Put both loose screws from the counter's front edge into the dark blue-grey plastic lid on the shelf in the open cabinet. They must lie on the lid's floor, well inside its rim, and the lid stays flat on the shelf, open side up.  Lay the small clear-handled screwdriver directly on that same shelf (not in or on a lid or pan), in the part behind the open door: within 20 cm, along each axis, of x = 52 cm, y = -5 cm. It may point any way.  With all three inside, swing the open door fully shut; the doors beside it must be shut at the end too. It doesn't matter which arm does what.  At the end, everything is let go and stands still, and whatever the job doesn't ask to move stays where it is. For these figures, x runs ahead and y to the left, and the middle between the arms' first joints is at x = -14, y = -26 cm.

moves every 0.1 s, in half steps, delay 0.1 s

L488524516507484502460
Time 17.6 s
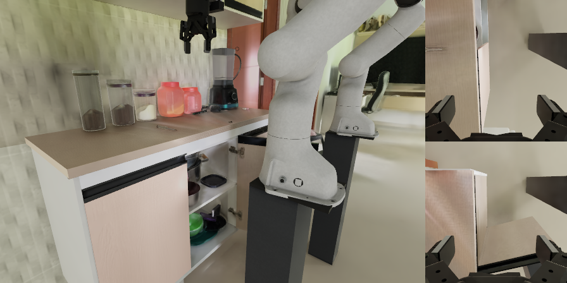C517 R613482593498600500576501435085e705418513 L487483451496600501574503433085e579417373

L473546532513468502460
L460572546517458504460
L457574551518454505463
L460572551519452507472
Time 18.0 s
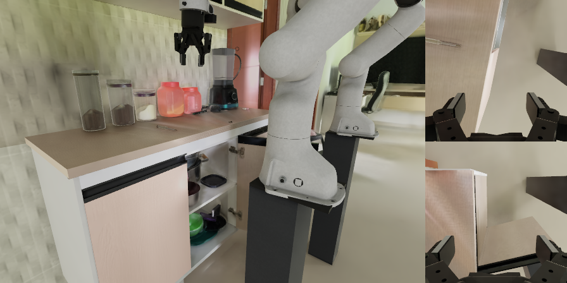C517 R613482593498600500576501435085e705418513 L480495459492599510590512459055e576414378

L463572549521452505481
L462572547521452505489
L462572547521452505500
L463570546521454505500
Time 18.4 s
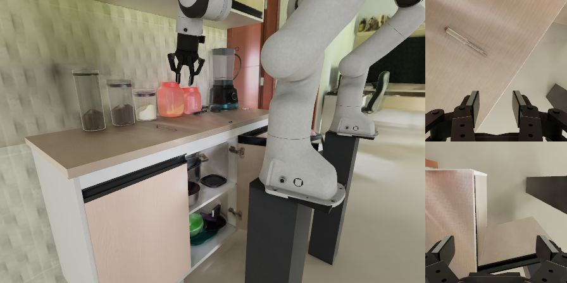C517 R613482593498600500576501435085e705418513 L472510469483596521598518497036e569411387

L463568543521454505500
L464568540522454504500
L465566539525454504500
L467566538527454503500
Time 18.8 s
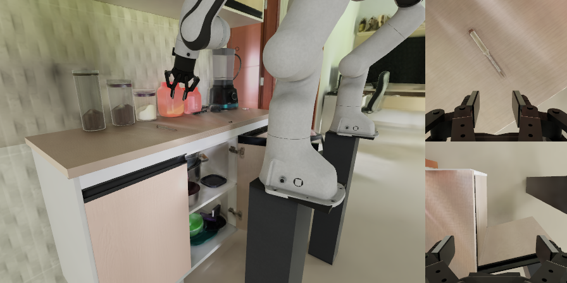C517 R613482593498600500576501435085e705418513 L465524477471591529592518534035e555409399

L470566535527456503500
L471560531527460503500
L473556530527462503500
L477546523524468503500
